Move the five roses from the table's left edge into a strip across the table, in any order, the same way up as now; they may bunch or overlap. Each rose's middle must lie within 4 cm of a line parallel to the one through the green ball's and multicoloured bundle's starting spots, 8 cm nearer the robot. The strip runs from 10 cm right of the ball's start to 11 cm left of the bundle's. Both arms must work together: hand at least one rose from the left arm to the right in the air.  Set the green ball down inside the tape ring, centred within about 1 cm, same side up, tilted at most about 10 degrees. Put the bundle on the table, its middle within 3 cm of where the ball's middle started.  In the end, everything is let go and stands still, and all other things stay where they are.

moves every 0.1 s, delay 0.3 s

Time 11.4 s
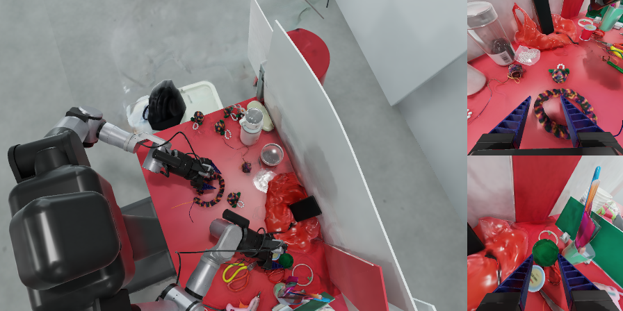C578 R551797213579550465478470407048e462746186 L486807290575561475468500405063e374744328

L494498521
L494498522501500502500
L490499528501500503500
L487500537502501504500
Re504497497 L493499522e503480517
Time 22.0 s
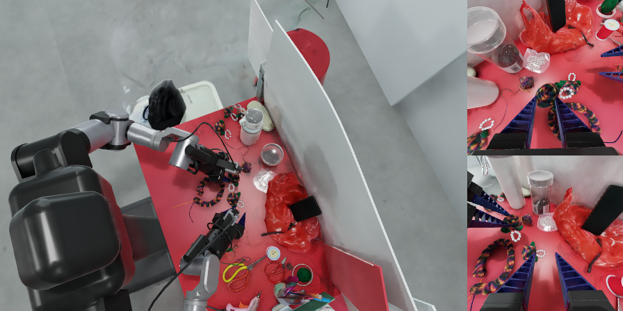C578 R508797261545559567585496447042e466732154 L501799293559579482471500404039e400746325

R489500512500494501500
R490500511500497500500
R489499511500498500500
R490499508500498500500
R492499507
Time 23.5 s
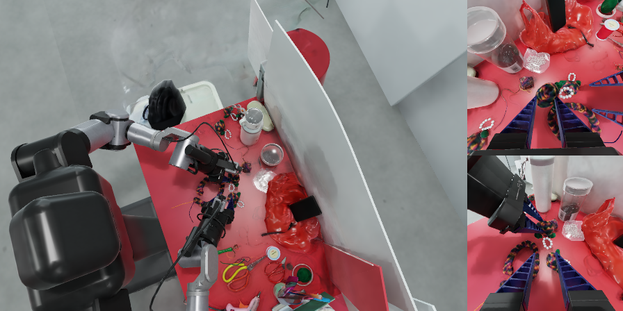C578 R495795275529557577594501465042e471732160 L501799293559579482471500404038e400746325

R505506506
R509509511
R510509512
R507507507
R504506506
R503506507
R503505507
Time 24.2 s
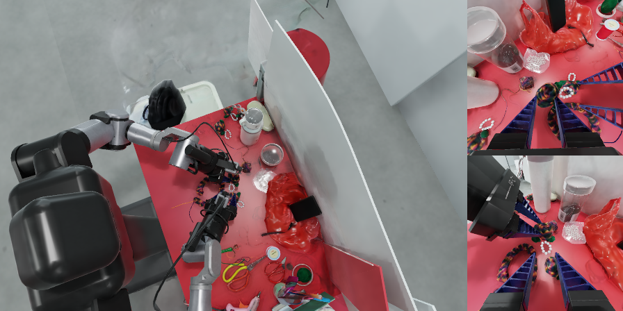C578 R498798278529557577594500465042e472733164 L501799293559579482471500404038e400746325

R502504505
R502503504
R502503505
R502504505
R501503504
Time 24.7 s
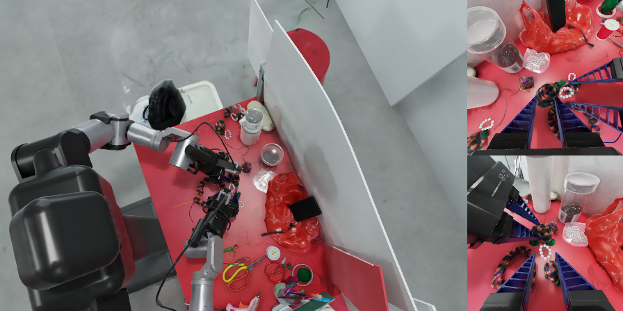C578 R499801281529557577593500464042e472734167 L501799293559579482471500404038e400746325

R500502502500499500494
R500500501500499500494
R500500500500500500488
R501500499500500500488
R500501499500500500488
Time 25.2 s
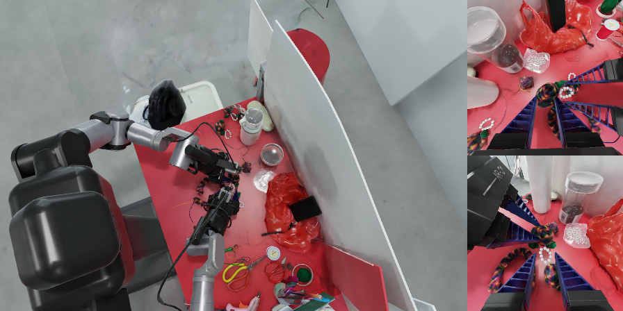C578 R500802283528557577594500465039e473735169 L501799293559579482471500404038e400746325

R500500500500500500488
R500500500500500500488
R500500500500500500489
R500500500500500500491
R500500500500500500493
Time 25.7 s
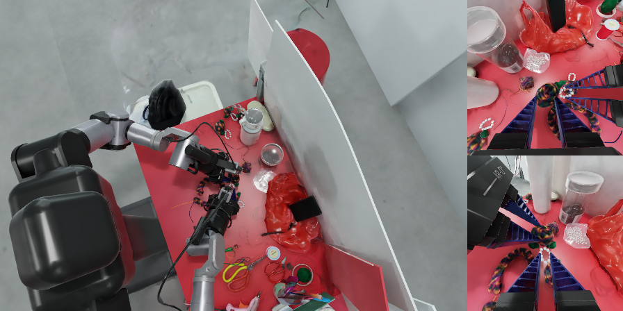C578 R500802283528557577594500465018e473735169 L501799293559579482471500404038e400746325

R500500500500500500495
L500500500500500500504
hold
L500500500500500500504
L500500500500500500504
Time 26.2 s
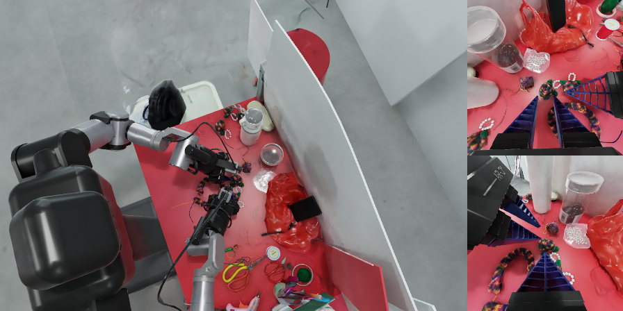C578 R500802283528557577594500465000e473735169 L501799293559579482471500404032e400746325

hold
L500500500500500500504
hold
L500500500500500500504
L500500500500500500504
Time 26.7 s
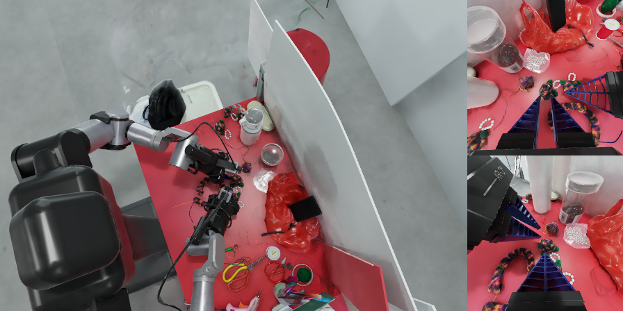C578 R500802283528557577594500465000e473735169 L501799293559579482471500404022e400746325

L500500500500500500504
L500500500500500500504
L500500500500500500504
L500500500500500500504
L500500500500500500504
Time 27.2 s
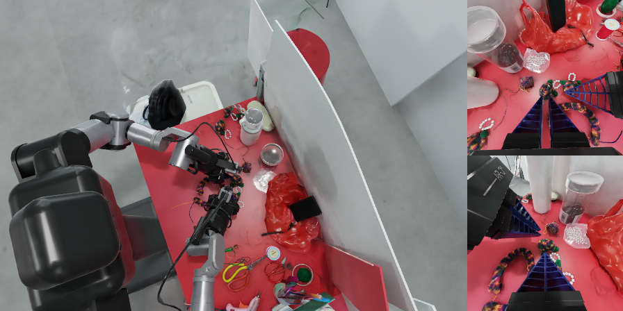C578 R500802283528557577594500465000e473735169 L501799293559579482471500404012e400746325

L500500500500500500504
L500500500500500500504
L500500500500500500504
L500500500500500500504
hold
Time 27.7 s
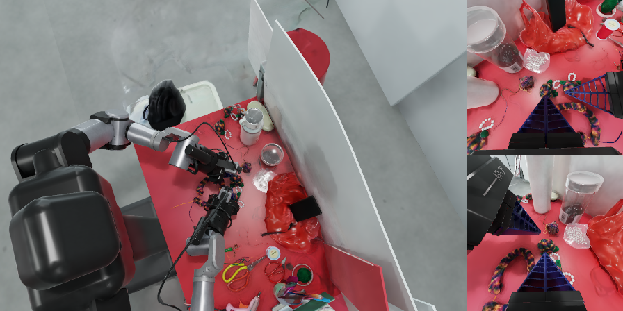C578 R500802283528557577594500465000e473734168 L501799293559579482471500404001e400746325

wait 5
R498495489500497500500 L499503499500497500540
R496491478500493500500 L499506499500494500540
R495487470500491500521 L497511497500492501540
R493485469500490500521 L498512498500490501530
R495489478500493499515 L498510498500493501518
R495491482500495499521 L498511499500492501507
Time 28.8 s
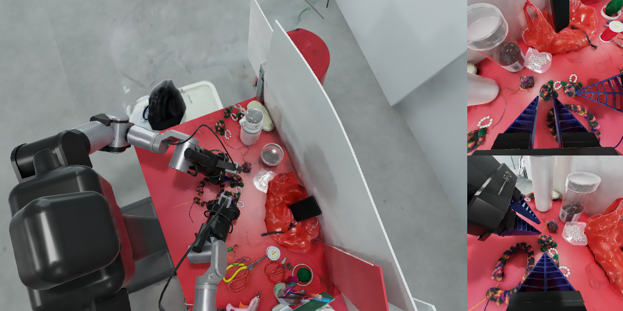C578 R499800277524557578596500471003e475729163 L502800293560578486477500403037e399747323

R493490480500495500519 L500513500500488500500
R497494486500497500511 L501517498500489501500
R498498497 L502519498500492501500
R498499501 L505520499500496501500
L506522499e508498502
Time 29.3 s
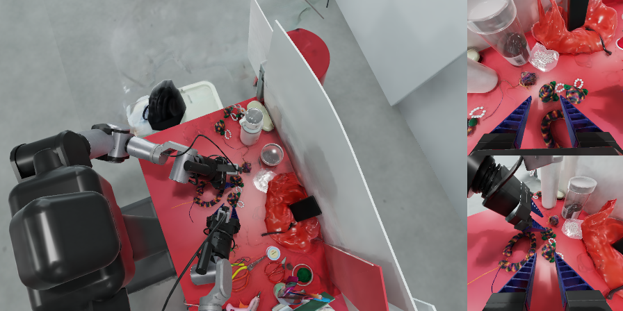C578 R497795265516558580598500481038e478717153 L502805292562578497494500400061e399751315

L507519502e509496506
L506516502
L505513501
L504510500
L502505501500500500494
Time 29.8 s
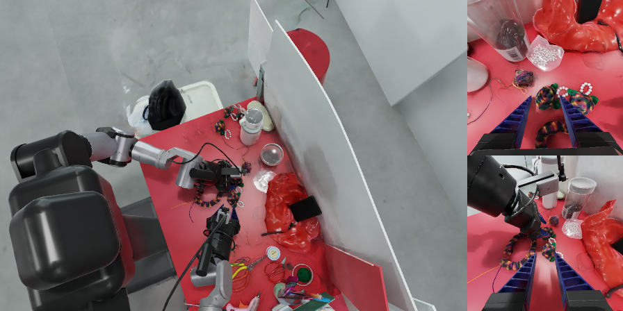C578 R497794265515557581598500482039e478716153 L505815292561579500500500400061e402751312

L500502501500500500494e502498505
L500500500500500500488e501498505
L500500501501501500488
L500501501500500500488
L500501501500500500488
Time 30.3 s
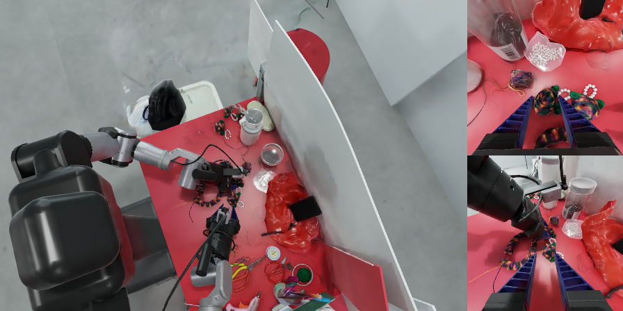C578 R496794265515557581598500482039e478716153 L507818292561579500500500400054e404751311

L499501501500500500488
L499500501500500500488
L500500501500500500488
L500500500500500500488
L500500500500500500494
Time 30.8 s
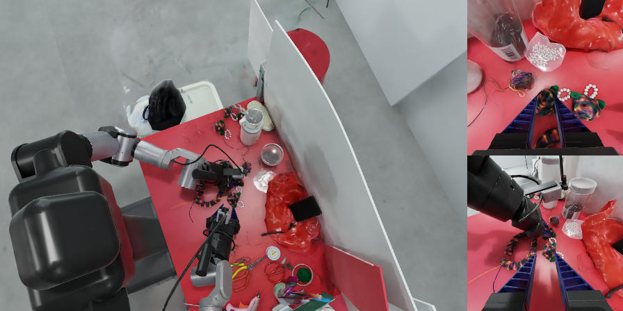C578 R496794265515557581598500482039e478716153 L507818292561579500500500400036e404751312

L500500500500500500494
L498499504500500500494
L496497508500500500504
L495489508
L495482505500501500500
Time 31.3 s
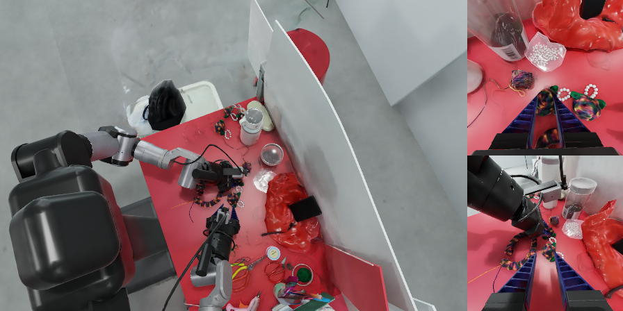C578 R496794265515557581598500482039e478716153 L507818292561579500500500400035e404751313

L496477501500508499500
L495476500500514499500
L495475500501516500500
L496474498501516500500
R500501507 L496476497500515499500
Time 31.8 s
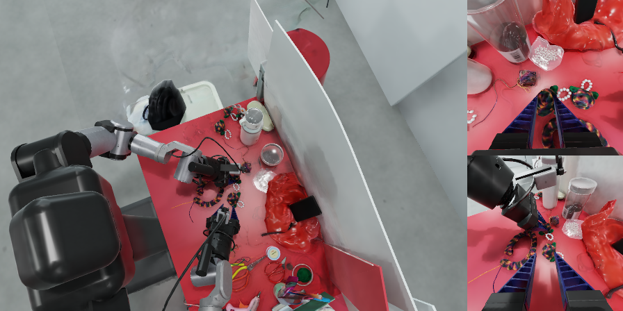C578 R496794265515557581598500482039e478716153 L504811294561579495492499400034e401749319

R500502513 L495480497500513499500
R500502514 L497484498500510499500
R501502510 L500491499501505499500
R501502509 L501496501
R501502508 L501498500
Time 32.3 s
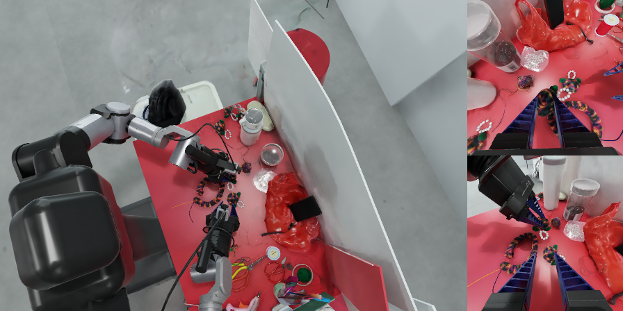C578 R496794268515557581598500482039e479718155 L500800293557579479466499406034e401742330

R501502507
R501502506
R501501505
R501501505
R501501505
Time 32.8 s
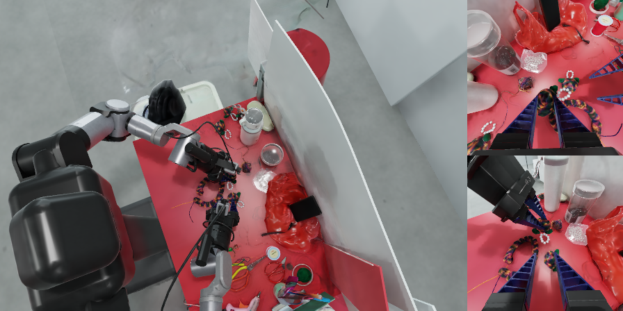C578 R496795272515557581598500482039e480720158 L501799293557579478464500407034e401741331

R501501503
R501501501
hold
hold
hold
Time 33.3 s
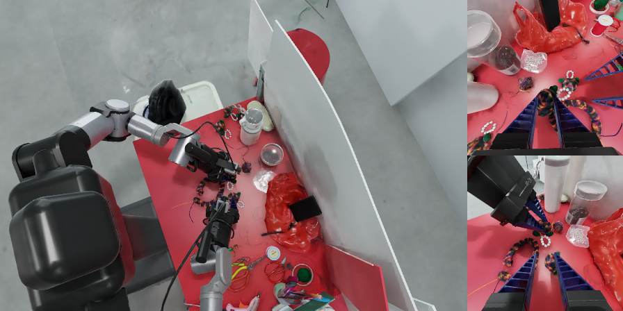C578 R496795274515557581598500482039e480721161 L501799293557579478464501407034e401741331

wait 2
R502505509
R504508516500499500500
R504508516
R504505510
R502505508
R502505508
R501504507
R501503506
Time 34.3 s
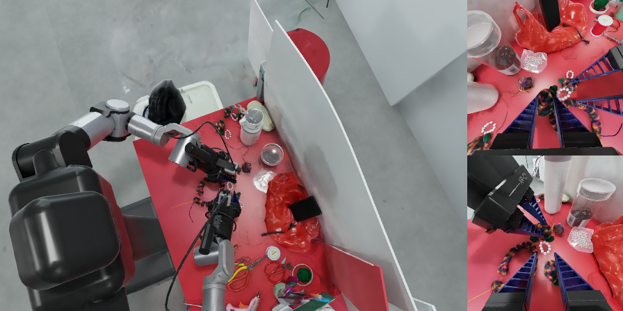C578 R497798280514557581598500483039e481723167 L501799293557579478464501407033e401741331

R501503505 L500500500500500500504
R501503505
R500503505
R500503505
R500502503500499500494
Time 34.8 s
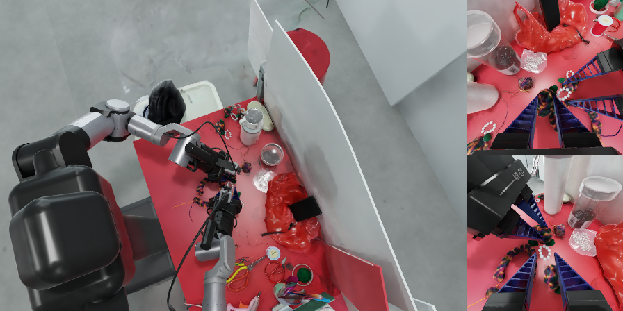C578 R498800283514557581598500483039e482724170 L501799293557579478464501407033e401741331

R501501501500499500494
R501500500500499500488
R500500500500500500488
R500499500500500500488
R500500499500500500488
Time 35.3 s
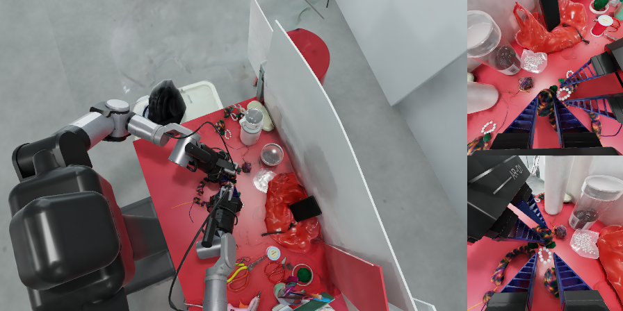C578 R498802285513557581599500483032e482724172 L501799293557579478464501407033e401741331

R500500500500500500488
R500500500500500500489
R500500500500500500494
R500500500500500500494
R500500500500500500494
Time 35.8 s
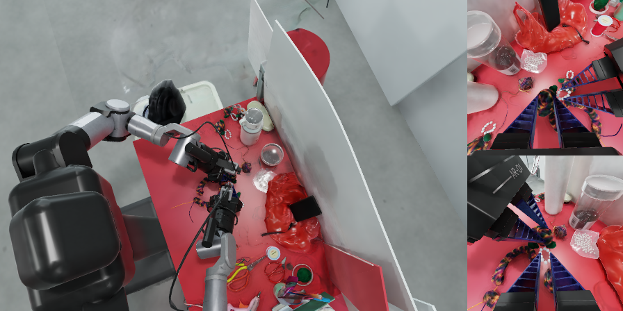C578 R498802285513557581599500483020e482724172 L501799293557579478464501407032e401741331

R500500500500500500504
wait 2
L500500500500500500523
L500500500500500500523
L500500500500500500515
hold
